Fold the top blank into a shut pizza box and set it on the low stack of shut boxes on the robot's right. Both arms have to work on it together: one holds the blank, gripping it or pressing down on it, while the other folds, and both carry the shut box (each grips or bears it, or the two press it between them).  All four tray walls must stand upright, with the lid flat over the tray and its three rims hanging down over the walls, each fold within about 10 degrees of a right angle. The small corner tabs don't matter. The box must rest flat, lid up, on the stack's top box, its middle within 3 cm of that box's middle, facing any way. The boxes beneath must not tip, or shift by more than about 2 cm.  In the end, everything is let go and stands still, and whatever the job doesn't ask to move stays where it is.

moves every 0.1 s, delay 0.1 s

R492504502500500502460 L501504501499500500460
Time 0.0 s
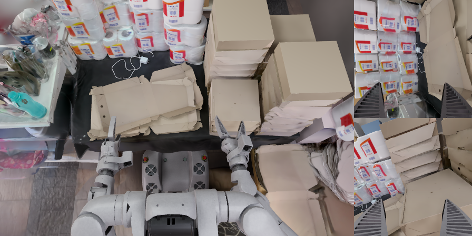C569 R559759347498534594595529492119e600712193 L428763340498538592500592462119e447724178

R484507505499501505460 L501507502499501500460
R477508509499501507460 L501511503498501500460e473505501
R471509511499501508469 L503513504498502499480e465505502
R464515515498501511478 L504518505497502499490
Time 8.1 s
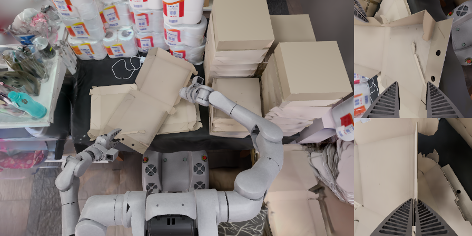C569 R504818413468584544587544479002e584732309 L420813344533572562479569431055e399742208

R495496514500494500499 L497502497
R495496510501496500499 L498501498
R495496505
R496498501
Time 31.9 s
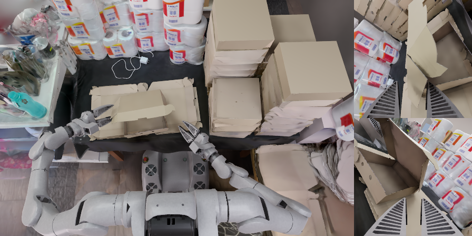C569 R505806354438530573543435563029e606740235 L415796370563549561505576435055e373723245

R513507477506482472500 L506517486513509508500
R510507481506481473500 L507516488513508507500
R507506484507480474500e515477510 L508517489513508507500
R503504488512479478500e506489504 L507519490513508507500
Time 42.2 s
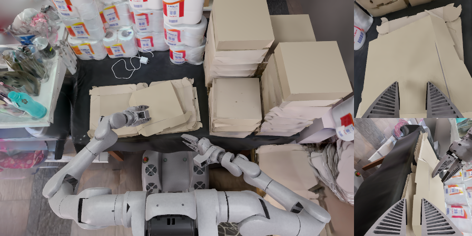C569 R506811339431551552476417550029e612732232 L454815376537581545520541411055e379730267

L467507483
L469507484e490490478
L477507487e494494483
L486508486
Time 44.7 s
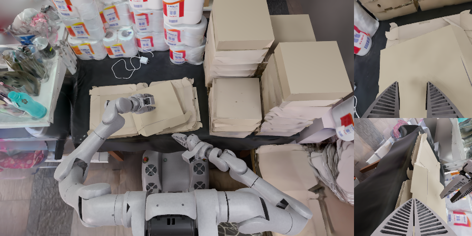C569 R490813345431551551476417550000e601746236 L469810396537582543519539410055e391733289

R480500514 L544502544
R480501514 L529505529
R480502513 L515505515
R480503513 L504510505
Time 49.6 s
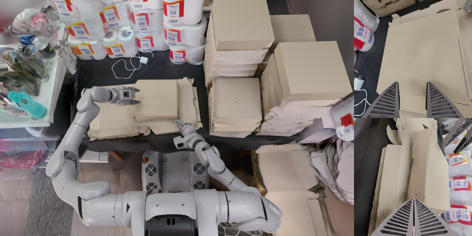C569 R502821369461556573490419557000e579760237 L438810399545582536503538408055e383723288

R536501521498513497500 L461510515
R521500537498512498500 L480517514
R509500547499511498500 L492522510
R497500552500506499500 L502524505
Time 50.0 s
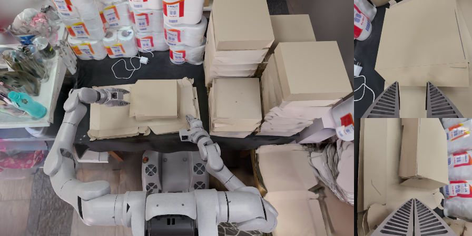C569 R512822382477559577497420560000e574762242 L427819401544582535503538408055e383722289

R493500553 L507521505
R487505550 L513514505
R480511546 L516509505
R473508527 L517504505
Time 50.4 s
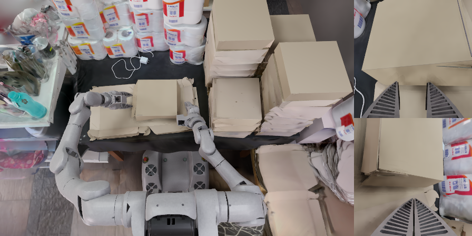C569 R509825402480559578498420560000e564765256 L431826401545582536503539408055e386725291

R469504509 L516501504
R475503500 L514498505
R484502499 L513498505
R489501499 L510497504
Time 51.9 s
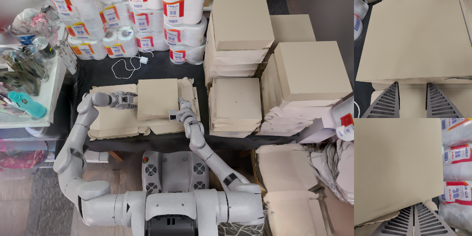C569 R501825406481558579499419559000e556765263 L437828402543583536503538408055e388727292

R488504493498497501500 L506496504
R488504493498497501500 L505496504
R488504493498497501500 L505495503
R488503493499497502500 L506495503
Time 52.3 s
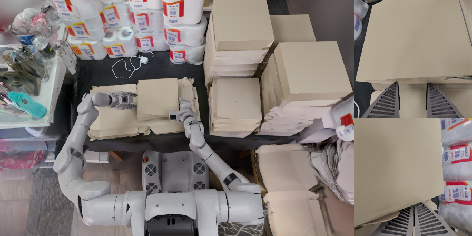C569 R501825406481559579498420559000e556765263 L437828402543583536503538408055e388727292

R488503493499497502500 L506495504
R488503493498498502500 L505495504
R488503493498498501500 L505495504
R488503494498498501500 L505495504
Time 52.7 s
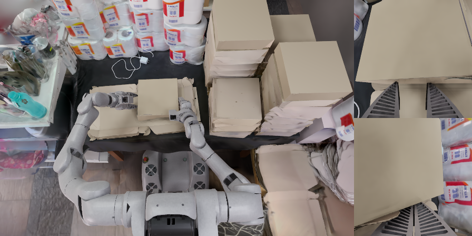C569 R501825406481559579499420559000e556765263 L437828402543583536503538408055e388727292

R488503494499498501500 L505495504
R488503494499497501500 L506495504
R489504494499497501500 L506495503
R489504493499497501500 L506495503
R488504493499498502500 L506495504
R488503493499498502500 L505495504
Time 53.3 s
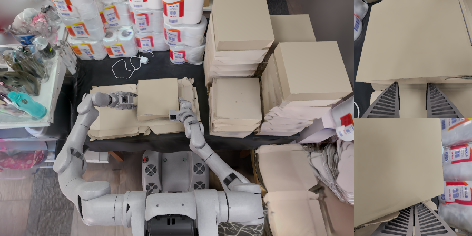C569 R501825406481558579498419559000e556765263 L438828402543583536503538408055e388727292

R488504493498497502500 L505495504
R488504493498497501500 L505495504
R488503493498498501500 L505495504
R488503493499498501500 L505495504
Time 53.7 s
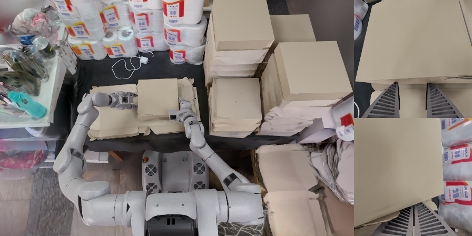C569 R501825406481559579499420560000e556765263 L437828402543583536503538408055e388727292

R488503494499497502500 L505495504
R488503494499497502500 L505495504
R488504493498498501500 L506495504
R489504493498498501500 L506495504
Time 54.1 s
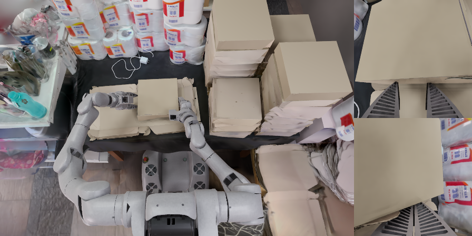C569 R501825406481558579499420559000e556765263 L437828402543583536503538408055e388727292

R488503493499497501500 L505495504
R488503493499497501500 L505495504
R488503494499497501500 L506495504
R488503494499498502500 L506495504
R489499492499498502500 L505490502
R489494490498498501500 L505485501
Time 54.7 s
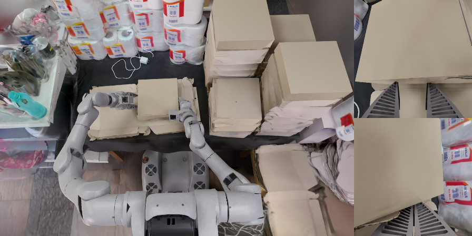C569 R501824406480558579499419559000e556765262 L437828402543583536503538408055e387727291

R490486488498498501500 L506477499
R491480487 L507471497
R492472483 L508463493
R493467481 L508457491
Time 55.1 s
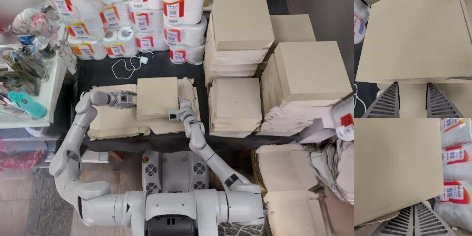C569 R501815403481559579499420560000e559765261 L438818399543583536503538408055e384724287

R494462478 L510452488501502498500
R495459476 L511449486
R497458476 L513449485
R499459475 L515450484
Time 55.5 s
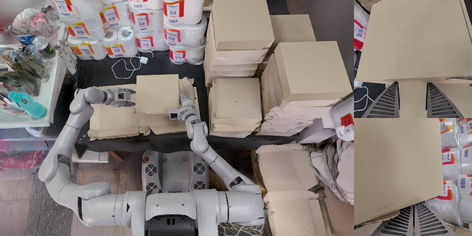C569 R503796397481558579499420559000e564765259 L440800394544583535502538408056e378719282

R502460474 L518451482
R504461473 L520451481e488474493
R509464472499498501500 L525454481e489472497
R511465472 L526453483502502500500
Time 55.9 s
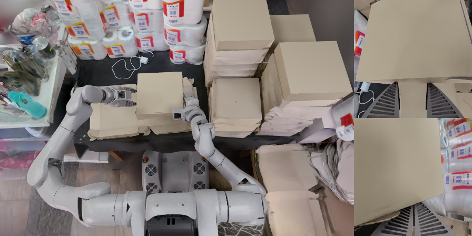C569 R509778389481558579500419559000e570763259 L446782386544583535503538407056e374712279

R517470472 L533456483502502500500
R522473472498498500500e532490499 L537459482
R526480474497498500500e539486496 L542466484e502486514
R529484476498498500500 L545470486502502499500e504486519
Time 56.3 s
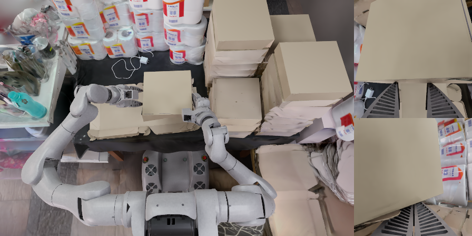C569 R522764382482557580502419559000e581760257 L459770378544583534502537407056e374707281

R528491478498498499500 L543471491503503499500
R527498480497497499500e541476480 L543476494502502498500
R527502483497497500500e540472477 L543482494
R528504484497497499500 L544484495e515492530
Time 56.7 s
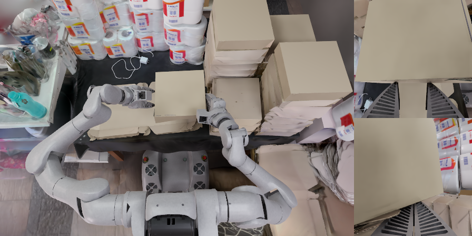C569 R538757378482557580502419558000e594753251 L474764375545583534501537407056e378705291

R528508485497497499500 L544486497502502499500e518489531
R526511485497497499500 L542483501504501500500
R529515487496497500500e509485465 L546486502504501499500
R533514489497497501500e508485468 L549488502503501499500
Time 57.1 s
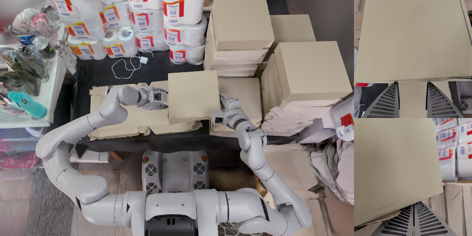C569 R554756377482557580501419558000e600747240 L490763373544583534501538407056e387704304

R535516490497497500500 L552491503e537495535
R537517491496498501500 L554492505
R538515494497498501500 L555493506502501498500
R539513497498497501500 L555495506
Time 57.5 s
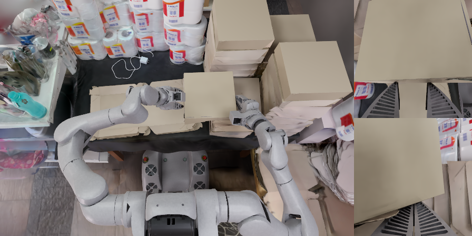C569 R573759377483558579500419559000e602743232 L510763374545583534500537407056e401704316

R535513498498497501500e506491493 L551497506
R531512499499498501500e508490496 L548496506
R519510499 L535495506
R508507498498497501500 L524494505
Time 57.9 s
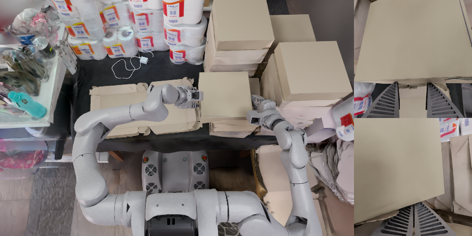C569 R590762378483559579501420559000e603741230 L527765376545583533500537407056e416705323

R500504498499497502500 L516494505
R497504498499497501500 L513494505
R493503498499497501500 L510495504
R491502498499497502500 L508495503
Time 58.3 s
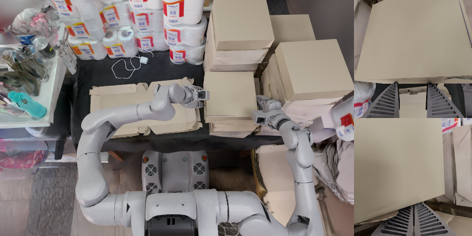C569 R595763378484559579501420560000e604740230 L531765377545583533500538407056e421706325

R489501497499496502500 L505495503e507508499
R487501497500496501500 L504494503e506508499
R487501497500497501500 L504495501
R487502497499497501500 L504494502
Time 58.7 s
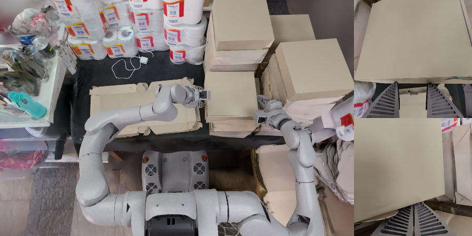C569 R595763379483559579501420560000e604740230 L531766377545583534500537407056e422708324

R487502497499497501500 L503493503
R488502497499497501500 L503493504
R488502497499497501500 L503493504
R487502497499497501500 L503493504
R487502497499497501500 L503493504
R488502497499497501500 L503493504
R487502497499497501500 L503493504
R487502497499497501500 L503492504
R487502497499497501500 L503492504
R487502497499497501500 L503493504
R487502497499497501500 L503493504
R487507497499497501500 L503497505
R487512498499497501500 L503502506
R488514499499497501500 L503504506
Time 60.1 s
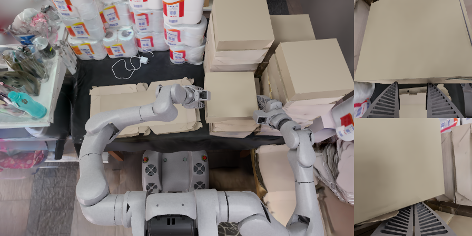C569 R595764379483559579501420560000e604741230 L531768377545583533500537407056e422709324

R488514499499497501500 L503504506
R488513498499497501500 L504502505
R488514496498497501500 L504500504
R489515495497497501500 L504498503e499497501
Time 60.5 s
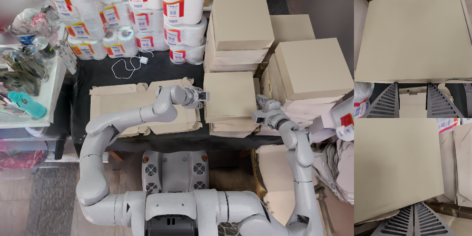C569 R594765380482557580500419558000e604741230 L531771378545583534501537407056e422711323

R489514495497498501500 L504497502e499495501
R493514495497498501500 L503494502
R497513494497498501500 L502493501
R504512494497498501500 L498493501
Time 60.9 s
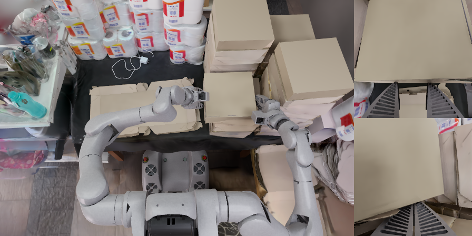C569 R594766380482557580499419558000e604741230 L531771378545583534501538407056e421711323

R510511495497499501500 L494494502
R510497480 L496495503
R507484465 L499497502
R495474455 L503496501
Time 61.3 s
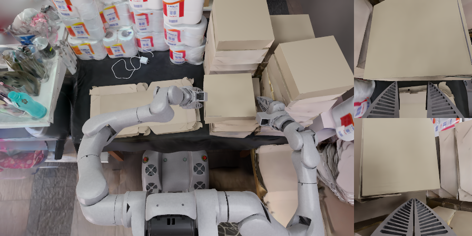C569 R599762374482558579500419559000e603739226 L529771378545582534500538408056e420711323

R490475449e491488461 L505495501
R487482443e484485453 L514495502
R486492439498498501500 L522495503
R489500461498498501500 L522494504
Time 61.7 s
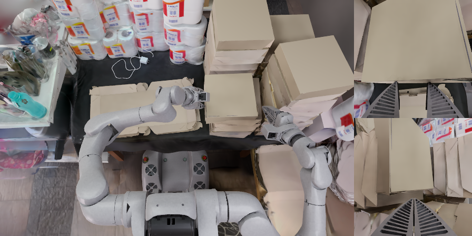C569 R598751354482558579500419559000e599736213 L534771378546582533500538407056e423711324

R493504485e496491485 L518494504
R494502496e503491494 L513495504
R495502497 L510495504
R495501498 L507495504
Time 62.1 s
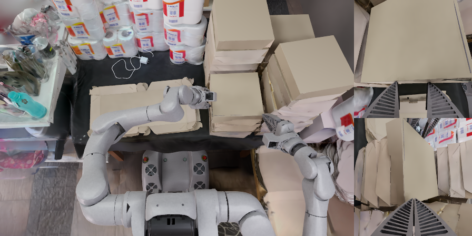C569 R597752350481559579500420560000e597734206 L540770377546582533499538407056e429710325

R495500499 L505496505
R496500499 L502496505
R497500499 L500496505
L500496505
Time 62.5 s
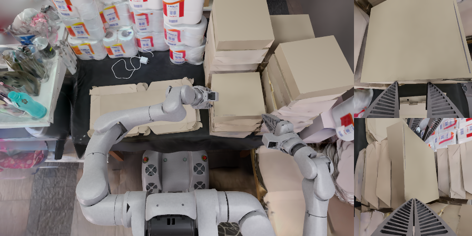C569 R596752350480559578500420560000e597733206 L541770378546582533500538407056e430710325

L500496505
L500496505
L500497504
L500497502
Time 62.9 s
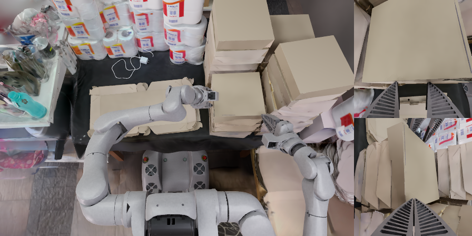C569 R596752350480559578499420560000e597733206 L541770378546582534500539408056e430710325

L500498501
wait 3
R500500496500500500540 L493498499
R499500492500500500540 L486496498
R499500488500501501527 L478496497
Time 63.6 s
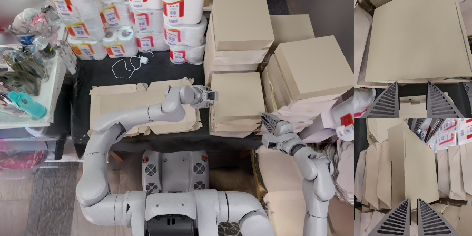C569 R596752348480559578499420560034e596733205 L539768379546581535500540408056e427709325

R499499485500501501506 L474497496
R499500485e492493486 L471497493
R499501487e493492487 L470496491
R499500489 L474497492
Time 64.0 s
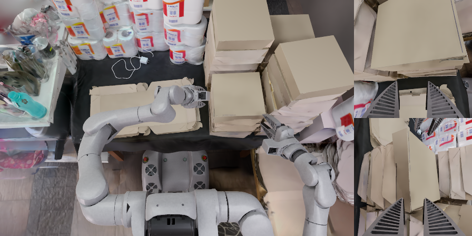C569 R595751343480559578500420560039e593732200 L528765377546581536500540408056e419708323

R500499492 L478499493
R500499495 L485500494
R500500496 L490501495
R501500498 L495502496
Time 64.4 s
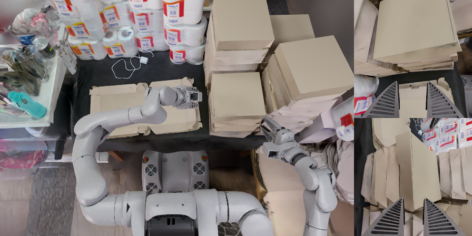C569 R595751340480559578500420560039e591731198 L522763376546581536500540408056e412708321

L498503496
L499503496
L500502496
L500502496
L500502497
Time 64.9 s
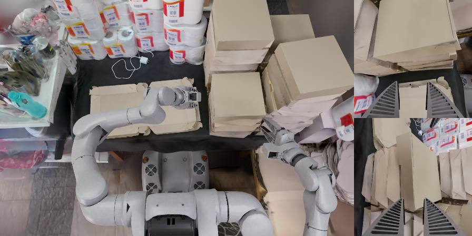C569 R595751340480559578500420560039e591730198 L522764375546582536500540408056e412708321

L500502498
L500501498
hold
hold
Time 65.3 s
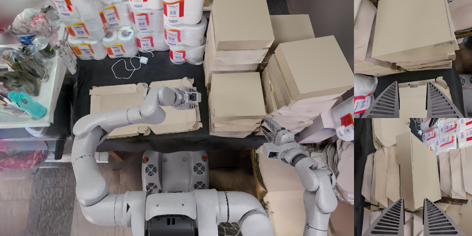C569 R595751340480559578500420560039e591730198 L522764374546582535500539408056e412708321

hold
hold
R508498497501500500461
R516497494502500499461
R524496492503501499482
